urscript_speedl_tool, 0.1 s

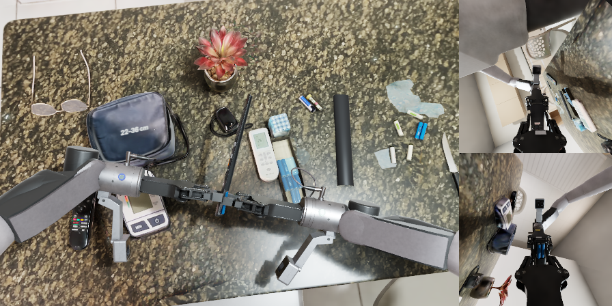R 0 804 134, -98 -9 18, 2 -94 -35, 27. L -28 797 140, 98 10 -15, -4 93 36, 38. Camera 986, 0 96 27, 100 0 0

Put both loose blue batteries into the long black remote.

speedl(in_tool([-0.014, 0.015, -0.053, -0.11, -0.09, -0.02]), a=5) # right
rq_move(166) # right
speedl(in_tool([0.002, -0.004, 0.003, 0.00, 0.00, 0.00]), a=5) # left
rq_move(255) # left
